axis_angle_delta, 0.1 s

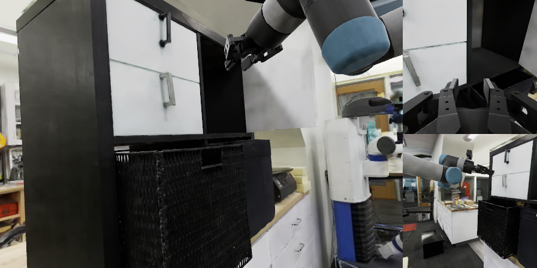R 615 -14 554, 81 -54 -24, -56 -83 1, 37. Camera 376 524 370, 56 -83 4, -83 -56 -7

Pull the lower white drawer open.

position: 7.0 9.2 -2.4; rotation: -0.14 -0.26 -0.95 10.5
